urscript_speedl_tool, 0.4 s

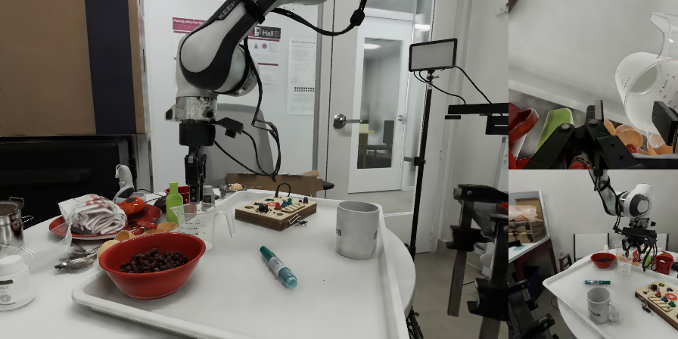R -128 175 644, -1 100 -10, 2 -10 -100, 46. Camera 276, 0 17 99, 100 0 0

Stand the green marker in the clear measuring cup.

speedl(in_tool([0.089, 0.094, -0.042, 0.16, -0.19, 0.49]), a=5)
rq_move(114)
